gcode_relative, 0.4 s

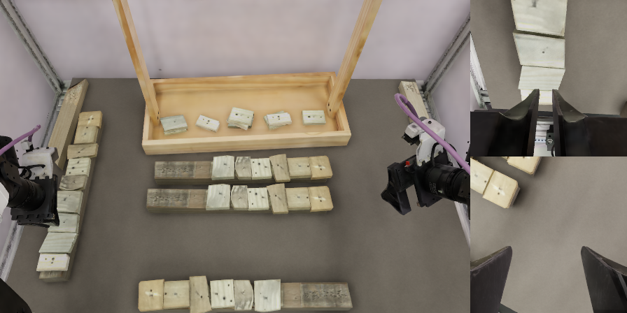R 312 -331 197, 60 35 -72, 50 -86 0, 80. L 258 418 123, 25 2 -97, 6 -100 0, 16. Camera -20 6 875, 51 1 -86, 1 -100 -1

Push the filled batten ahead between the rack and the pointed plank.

T1 G91 G1 X0.0 Y0.0 Z0.0 A0.0 B0.0 C0.0 S80.3
T2 G91 G1 X-40.3 Y0.5 Z0.0 A0.9 B-4.9 C0.3 S15.5
